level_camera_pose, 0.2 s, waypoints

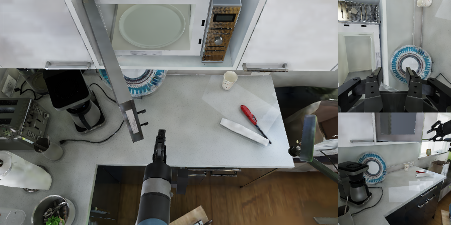R -22 647 237, 5 33 94, -2 94 -33, 41. Camera 1220, 0 89 46, 100 0 0
R495662309505533594498594467041

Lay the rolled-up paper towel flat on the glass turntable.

R495661309506533594498594467072
